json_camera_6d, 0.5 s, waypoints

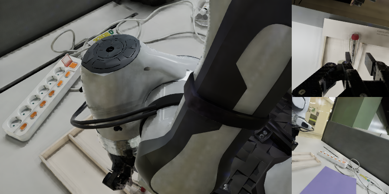R -30 170 543, 4 65 76, -53 65 -54, 31. Camera 608, 0 -64 -77
{"arm": {"position": [-0.030, 0.170, 0.543], "rotation": [0.846, 0.384, -0.370, -0.532, 0.654, -0.538], "gripper": 0.031}}

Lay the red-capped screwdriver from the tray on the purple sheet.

{"arm": {"position": [-0.013, 0.193, 0.555], "rotation": [0.845, 0.380, -0.375, -0.533, 0.655, -0.536], "gripper": 0.031}}
